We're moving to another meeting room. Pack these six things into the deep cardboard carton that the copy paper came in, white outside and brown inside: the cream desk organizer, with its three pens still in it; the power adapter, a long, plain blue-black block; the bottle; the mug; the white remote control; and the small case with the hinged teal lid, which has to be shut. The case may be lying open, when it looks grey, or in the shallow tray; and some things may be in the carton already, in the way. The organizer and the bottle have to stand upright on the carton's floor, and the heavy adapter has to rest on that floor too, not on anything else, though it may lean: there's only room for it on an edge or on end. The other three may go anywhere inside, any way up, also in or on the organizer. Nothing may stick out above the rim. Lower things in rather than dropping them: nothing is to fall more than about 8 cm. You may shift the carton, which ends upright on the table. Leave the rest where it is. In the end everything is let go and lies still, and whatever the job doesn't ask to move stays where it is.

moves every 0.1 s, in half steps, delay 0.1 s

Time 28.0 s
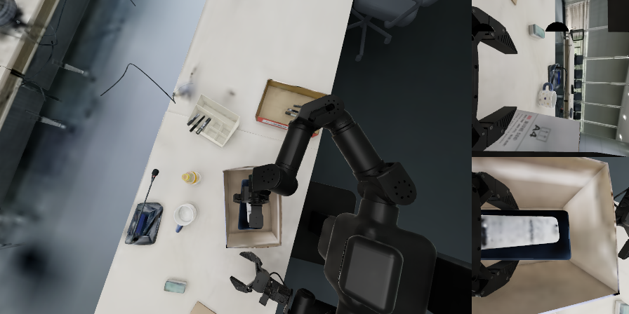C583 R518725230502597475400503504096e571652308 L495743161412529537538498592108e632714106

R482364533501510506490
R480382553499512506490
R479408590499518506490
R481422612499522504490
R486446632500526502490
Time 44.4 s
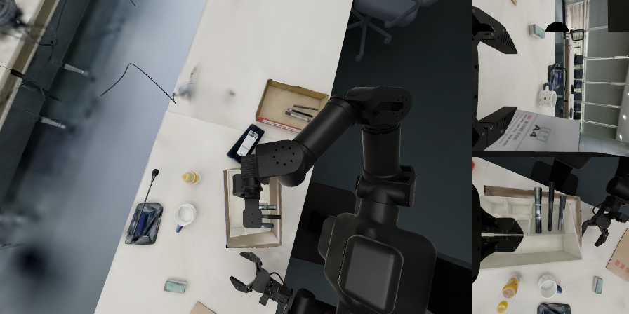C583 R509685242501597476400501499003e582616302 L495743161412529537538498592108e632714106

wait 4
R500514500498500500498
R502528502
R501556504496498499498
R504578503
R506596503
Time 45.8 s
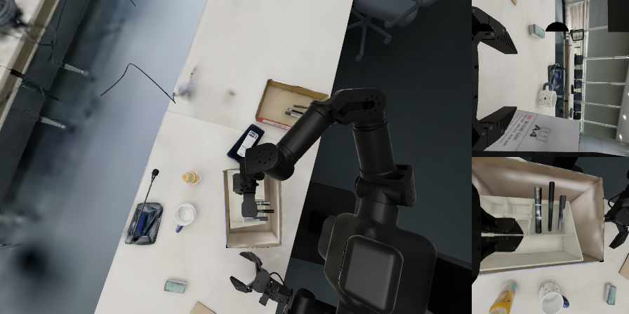C583 R508718242499597475400499498003e577628306 L495743161412529537538498592108e632714106

R508602500
R509598498
R509578498
R507560497e486536501
R504544499e489530502
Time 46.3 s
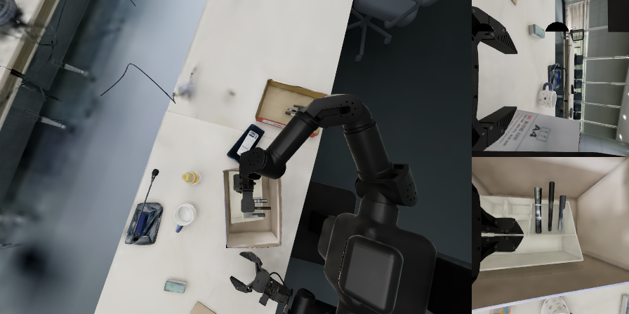C583 R509738242501597475400500498003e572637306 L495743161412529537538498592108e632714106

R503536496
R500530498
R502530498
R505520497
R503510496
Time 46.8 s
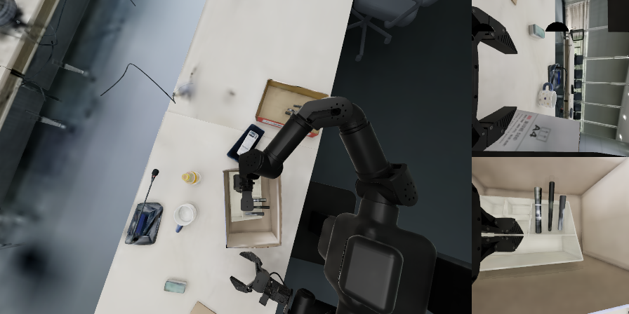C583 R509744242501597474400500498003e571641306 L495743161412529537538498592108e632714106

R502506498
R502506498
R502506498
R502506498
R502504500
R502504500
R502504500
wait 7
R502502500498500498540
R502502500498500498540
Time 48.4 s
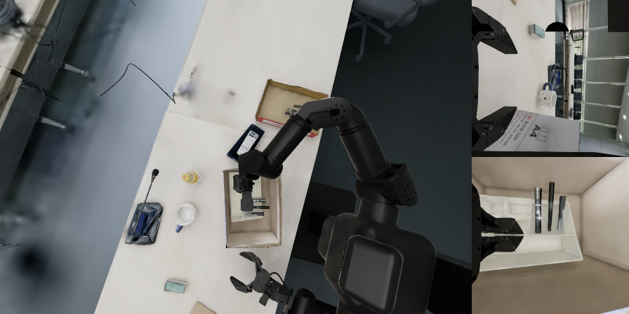C583 R509745242501597474400500498008e570641306 L495743161412529537538498592108e632714106

R502502500500500498540
R502500500500500500533
R502498500500500500521
R500498502500500500512
hold
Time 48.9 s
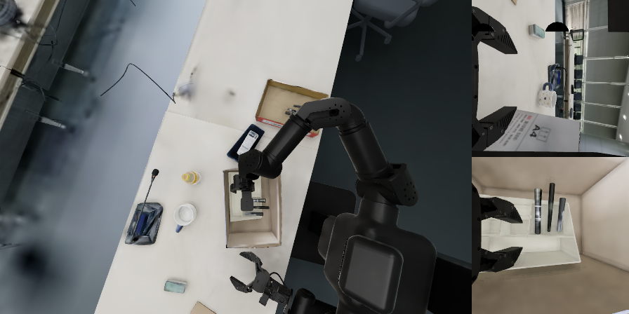C583 R510745242502597474400501498058e570641306 L495743161412529537538498592108e632714106

hold
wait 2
R499484504
R499470508
R497442514
R499420518
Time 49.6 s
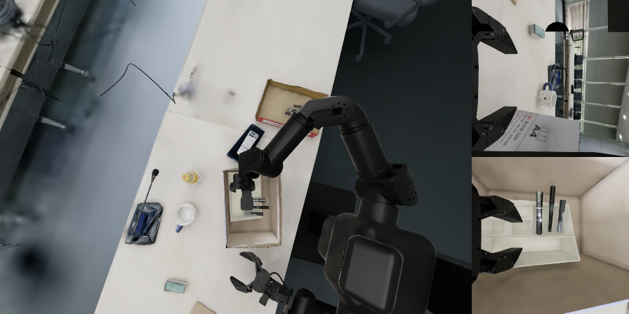C583 R510739244502597474400502498059e574639308 L495743161412529537538498592108e632714106

R500388524493502505500
R505372529487504506500
R507366540480508507500
R512368547476508508500
R513394559474512507500
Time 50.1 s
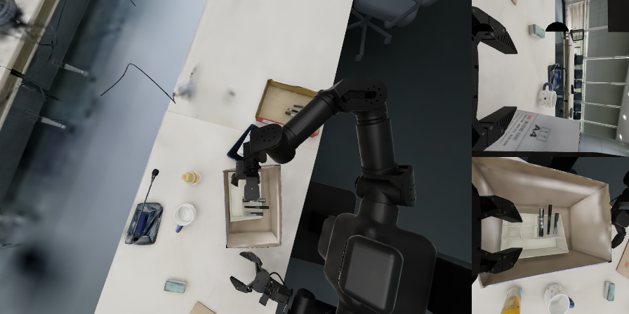C583 R512710253499593462400499502059e590636315 L495743161412529537538498592108e632714106

R513420570474514507500
R516460586473516505500
R518488599473518505500
R523526614471522503500
R524548621471524503500
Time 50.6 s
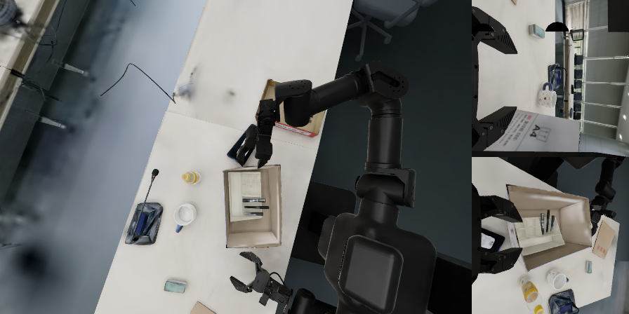C583 R517700275487581442401495516059e612648323 L495743161412529537538498592108e632714106

R528572621471526501500
R531582618473526501500
R534592612477526502500
R535598608479528502500
R530598599482528501500
